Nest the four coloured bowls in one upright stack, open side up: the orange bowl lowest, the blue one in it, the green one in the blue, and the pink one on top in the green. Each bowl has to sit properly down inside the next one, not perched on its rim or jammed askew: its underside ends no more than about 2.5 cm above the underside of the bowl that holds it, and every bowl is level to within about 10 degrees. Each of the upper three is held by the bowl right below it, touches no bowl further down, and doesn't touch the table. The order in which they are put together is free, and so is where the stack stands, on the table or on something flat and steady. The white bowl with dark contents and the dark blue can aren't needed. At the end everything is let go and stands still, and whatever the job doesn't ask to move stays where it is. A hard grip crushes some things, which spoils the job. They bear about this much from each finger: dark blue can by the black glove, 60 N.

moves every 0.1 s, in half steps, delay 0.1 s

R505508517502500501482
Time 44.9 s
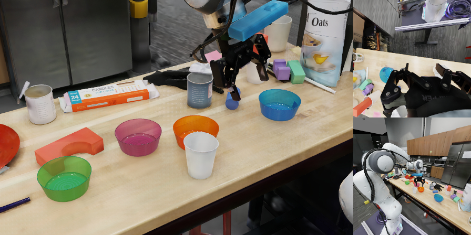C533 R543622460538591483425519436088e585525377

R512516532505498503482
R522528558510496505485
R532538578512494507494
R532538572511494507500
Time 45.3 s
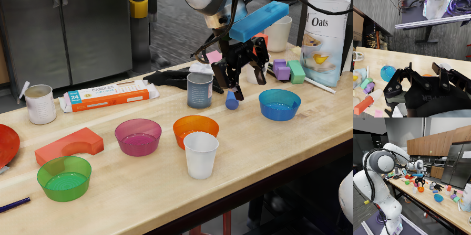C533 R544624465535593487425520437070e585525378

R535540575512492507500
R534540578515492508500
R532540580515490508500
R535542581517490509500
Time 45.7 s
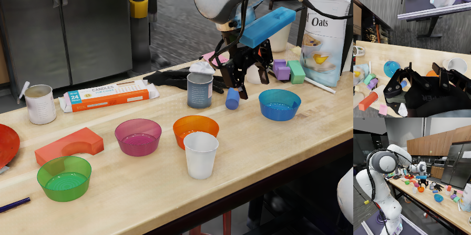C533 R548630476531595494425520437070e584526382

R538544585517490509500
R537544581517490509500
R537546581517490509500
R537548581517488509500
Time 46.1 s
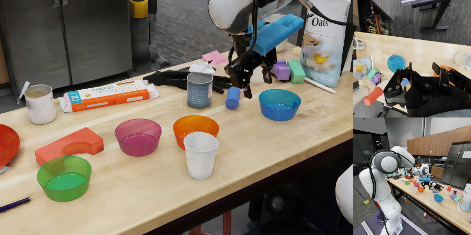C533 R552636488526597503426522436070e583526385

R534548578517490507500
R534552571515490508500
R530552564512490507500
R527548557512492505500
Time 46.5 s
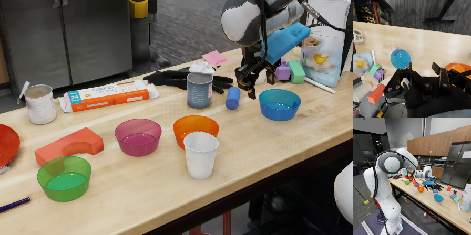C533 R556643499520597511427523436070e582527390

R525542547509492503500
R519530536507494502500
R516526526504494501500
R515524521504494499500
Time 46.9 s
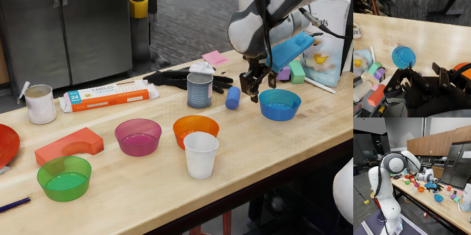C533 R559648504518597515427524435070e580529395

R513522517
R513522515
R513520515
R513520515
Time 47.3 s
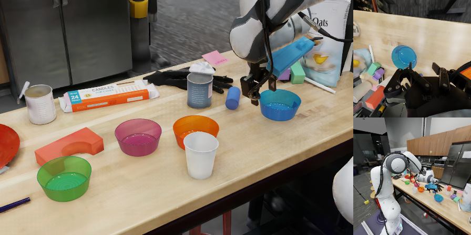C533 R559652506518597516428524435070e580529397

R515518516
R513514515
R512508513
R510504512
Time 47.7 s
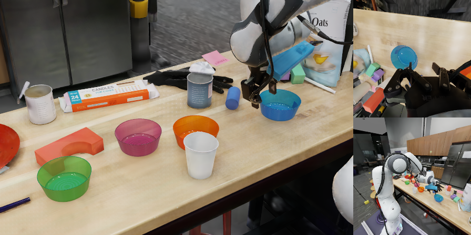C533 R560654506518597516428524435070e579530399

R510500512
R510500512
R509500510
R506500507
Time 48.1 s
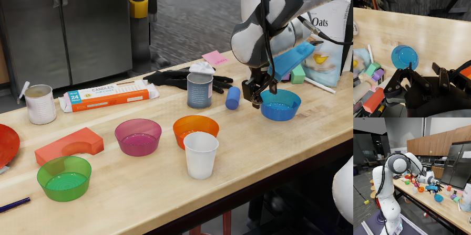C533 R561654507518597516429525434070e579530399

R501500504
hold
hold
hold
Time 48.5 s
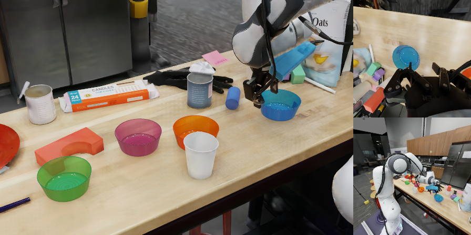C533 R561654508519597517429525434070e579530400

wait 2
R504528507500502500460
R511556516500502500460
R514562519500502500460
R515550514498502501460
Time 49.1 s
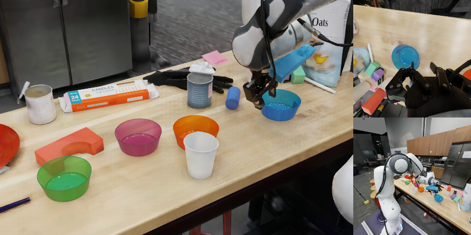C533 R562658509518597517429525434049e578531402

R510528512500502500460
R504506507500500500460
R501496504500500500469
R501494502500500500478
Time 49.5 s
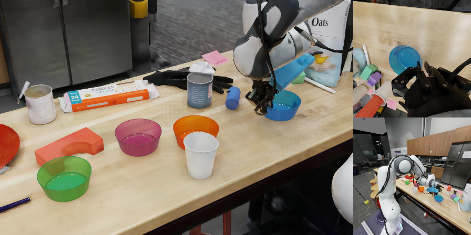C533 R563662510519597517429525434012e577533406

R502496499500502500488
R501498498
R503498497
R503498497
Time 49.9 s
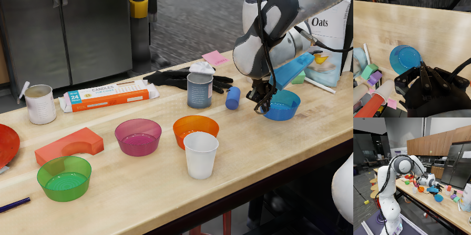C533 R563662511519597517429525434003e577533405

R503498497
R501476496
R498454494
R475428480
R452408464
R426416447
R412432437
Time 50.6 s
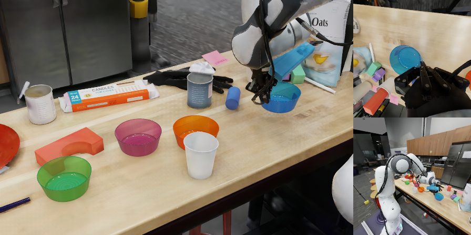C533 R559652509519597517429526434003e578531401

R408452431
R435474442
R439486443
R439490441
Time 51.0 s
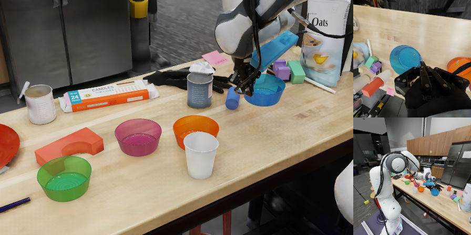C533 R547646503518597517430525434003e578529395

R429490436
R440490445
R437490442
R436490440
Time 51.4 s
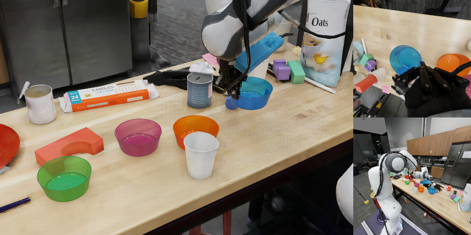C533 R537645497518597517429525434003e577528393

R429490436
R443492444
R439492443
R437492444
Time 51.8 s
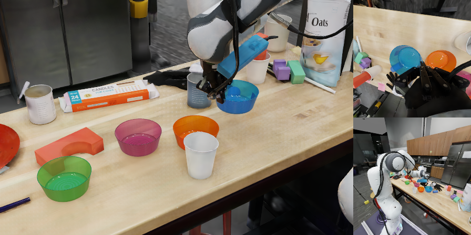C533 R527645490518597517429524434003e576528391

R430492440
R443492450
R439492449
R440492453
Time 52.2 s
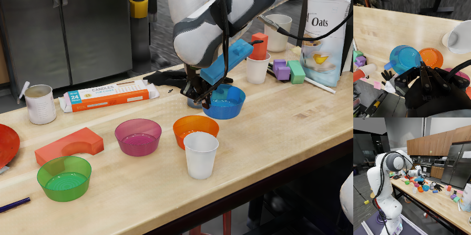C533 R517644483518597517430524433003e575528390

R439492456
R442494459
R455496468
R463502474
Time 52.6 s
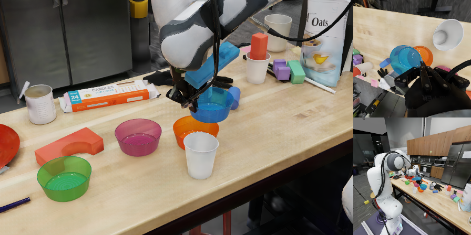C533 R509643478518597517430525433003e574528389

R468508478
R471510479
R471512481
R472510483
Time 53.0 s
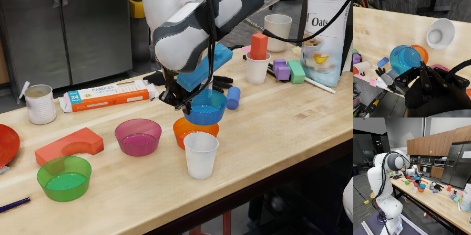C533 R506644476518597517429525434003e573528389

R472510483
R474508483
R476508484
R481506487
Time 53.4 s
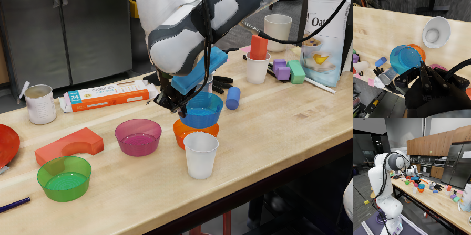C533 R503645474518597517429525434003e572529389

R486506489
R489504493
R491504492
R491504492
R491504492
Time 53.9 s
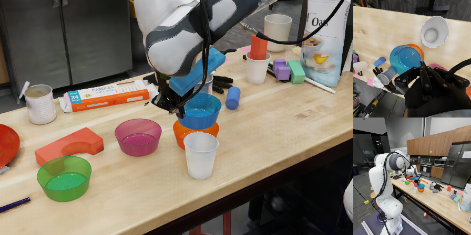C533 R503645474518597517429525434003e571529390

R492502494
R493502496
R496500499
hold
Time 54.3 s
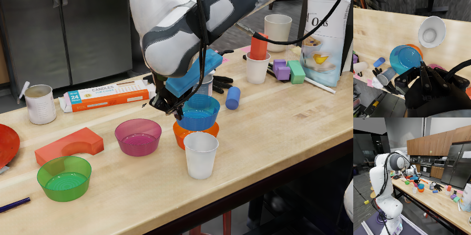C533 R502645473519597516429525434003e570529390

hold
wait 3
R504520501
R507536502
R507540504
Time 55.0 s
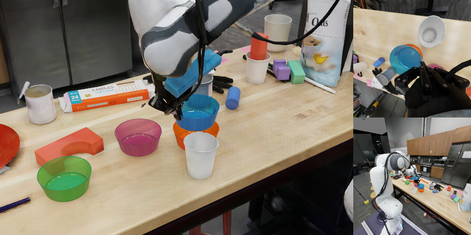C533 R502646473519597516429525435003e570529391

R506544505
R504542505
R504540505
R504534505504498505497
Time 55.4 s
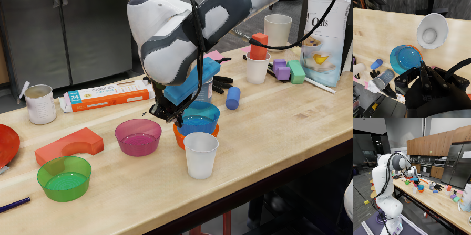C533 R502652473521597515429526434003e568530393

R504530507504498505497
R504528507504498505497
R506526507
R506526505
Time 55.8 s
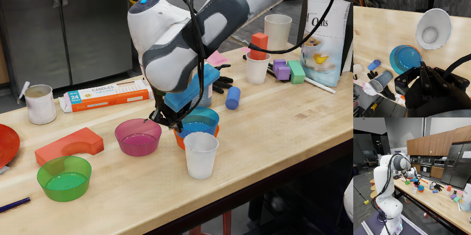C533 R502655473521597515429526434003e566531394

R506522505
R506516505
R506510505
R506506505
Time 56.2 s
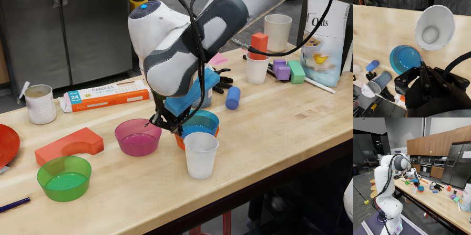C533 R502657473521597515429526434003e566531395

R506506505
R505504503
R504502501
hold
